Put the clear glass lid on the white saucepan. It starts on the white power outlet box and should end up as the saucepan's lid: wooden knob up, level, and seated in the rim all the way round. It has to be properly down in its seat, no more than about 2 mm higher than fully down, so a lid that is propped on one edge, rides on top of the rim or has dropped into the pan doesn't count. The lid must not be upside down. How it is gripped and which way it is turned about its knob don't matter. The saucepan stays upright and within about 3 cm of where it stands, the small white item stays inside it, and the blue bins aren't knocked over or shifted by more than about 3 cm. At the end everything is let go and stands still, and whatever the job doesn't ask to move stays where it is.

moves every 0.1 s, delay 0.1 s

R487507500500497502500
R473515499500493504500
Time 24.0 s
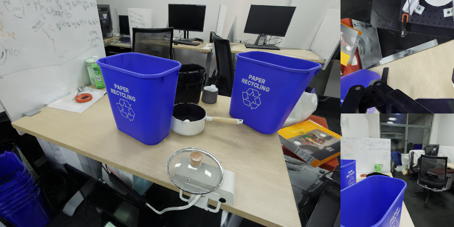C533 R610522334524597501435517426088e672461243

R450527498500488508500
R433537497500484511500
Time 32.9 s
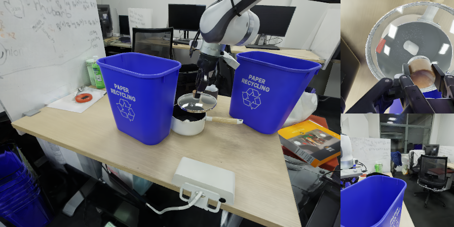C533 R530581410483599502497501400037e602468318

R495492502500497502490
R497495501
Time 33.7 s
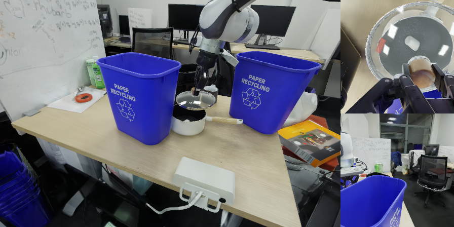C533 R528579410481598502499502400037e603468318

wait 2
R494510498501500501490
R488519497
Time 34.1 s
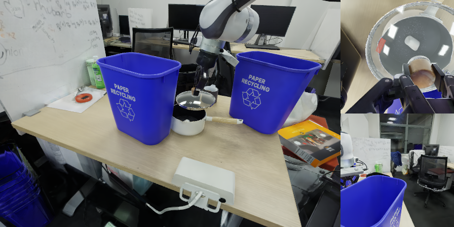C533 R528579410481598501499501400037e602468318

R485527497
R484531499
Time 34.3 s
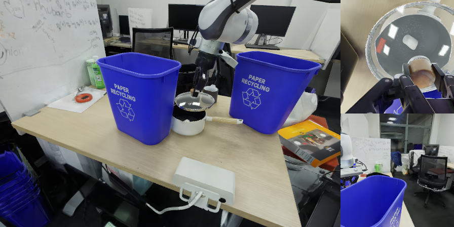C533 R527581409481598500500500400037e602469319

R487529502
R489524505
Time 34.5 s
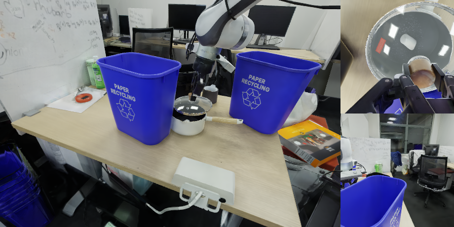C533 R525585408481598500500500400037e600471319

R492516507503501500490
R493511508503501501490
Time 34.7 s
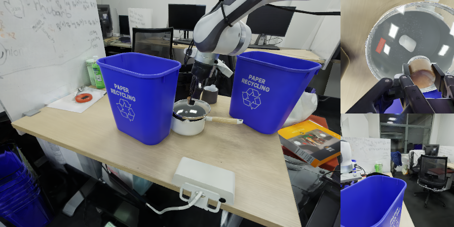C533 R524589407481598500500500400037e599472320

R493507507503501501490
R493505506503501501490
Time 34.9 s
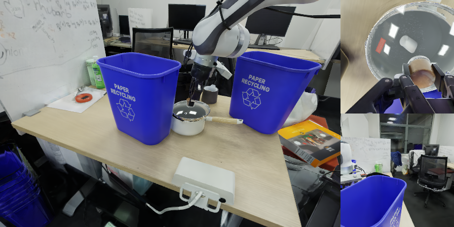C533 R524590407481598500500500400037e599473321

R493503506
R492503506
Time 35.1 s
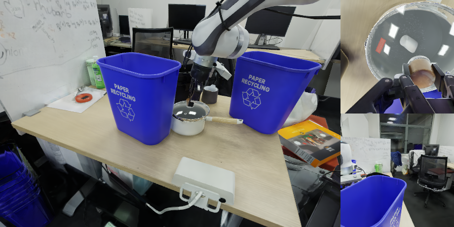C533 R523591407481598500500500400037e598473321

R492503506
R491503506
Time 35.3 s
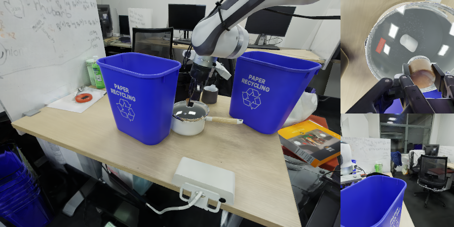C533 R523590408481598500500500400037e598473321

R492504506502501502490
R493505506502501503490
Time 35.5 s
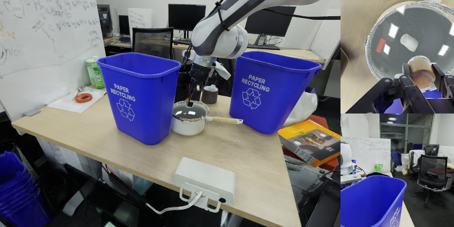C533 R523591408481598500500500400037e598474321

R493506505503501505490
R494507505503501506490
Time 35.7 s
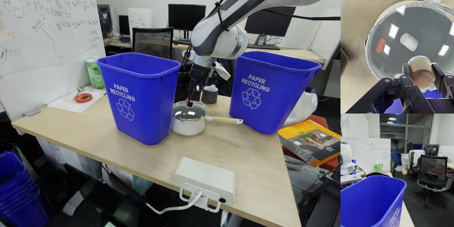C533 R522591408480598500500500400037e598474322

R496508504503501506490
R499508502502501506490
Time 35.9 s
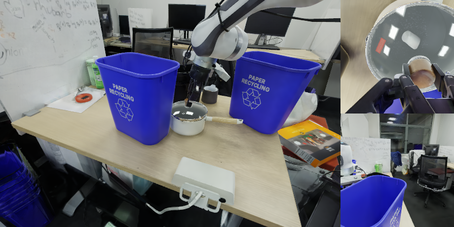C533 R522592409477597500500500400037e598474322

R500506501502501504490
R500504501502500502490
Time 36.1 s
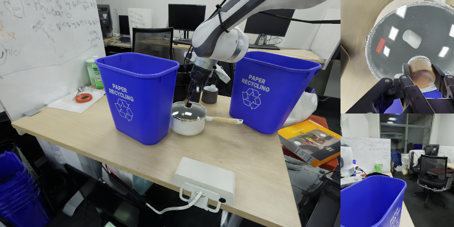C533 R521592409474597500499500400037e599474323

R500503500
R500503500
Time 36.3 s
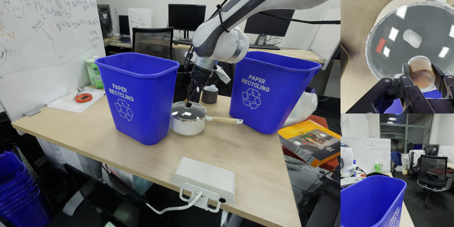C533 R521592409474596500499500400037e599474323

R500503500
R500503499
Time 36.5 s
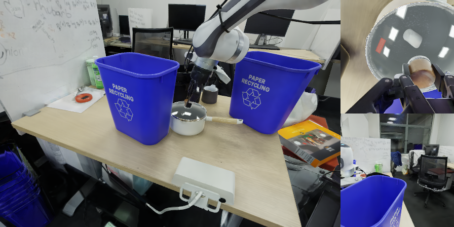C533 R521593409473596501500501400037e599474323

R501503499
R501502498
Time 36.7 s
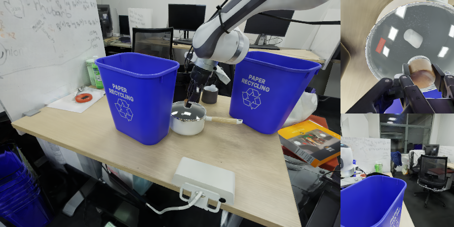C533 R521593409473596502499502400037e599474323

R502502498
R502501498
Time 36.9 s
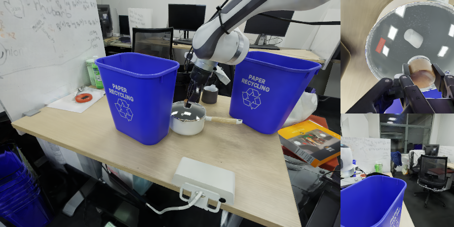C533 R521593409473596502499502400037e599474323

R502501498
R502501498
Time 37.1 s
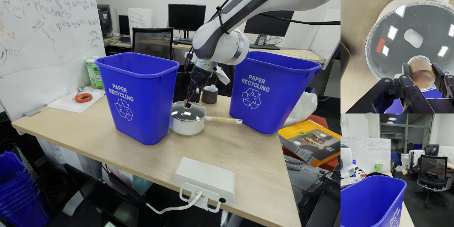C533 R521593409473596502499502400037e599474323

R502501498
R502501498500500500540
R502501498500500500540
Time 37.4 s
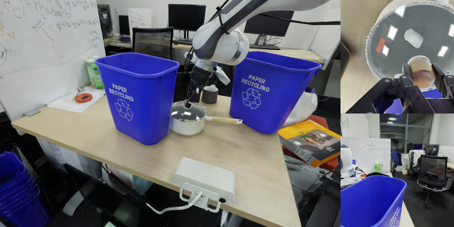C533 R521593409473596503499503400037e599474323

R502500498500501500540
R501497500500501500540
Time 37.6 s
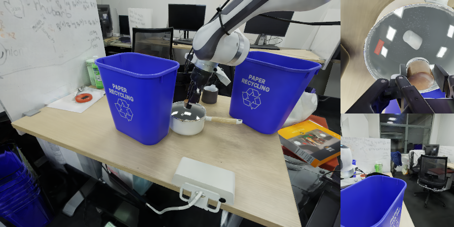C533 R521594409473596502499502400049e599474323

R501487501501500501535
R503479501501500501526
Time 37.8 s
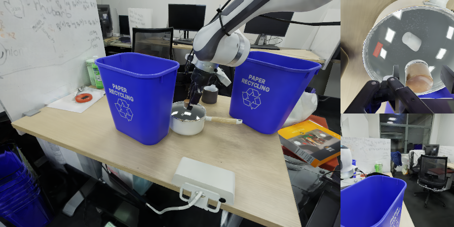C533 R522594409473596502499502400067e599474323

R507466501500500500517
R512456500500500500508
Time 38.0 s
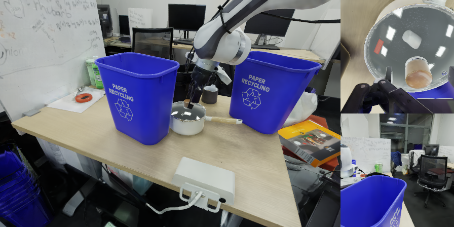C533 R522591409472596503499503400084e600473322

R517450499
R520447498
